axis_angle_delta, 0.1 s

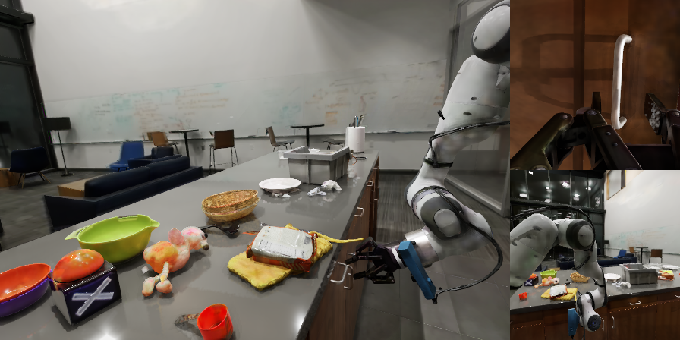R 507 53 -88, 58 67 -47, 37 30 88, 43. Camera -17 562 377, 90 -37 -21, -39 -92 -6

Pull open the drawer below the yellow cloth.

position: 1.3 1.4 -1.0; rotation: 0.12 0.16 -0.98 0.8; gripper: 4.3
